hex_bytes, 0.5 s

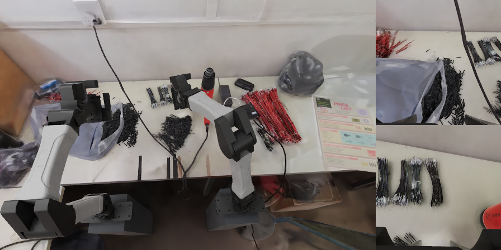R -20 797 570, -14 76 64, 97 -1 24, 44. L -337 661 422, -4 70 71, 100 -1 7, 74. Camera 877, 1 87 50, 100 -1 0

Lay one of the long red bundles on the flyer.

5E694054C8608207A7699800800800800800800000
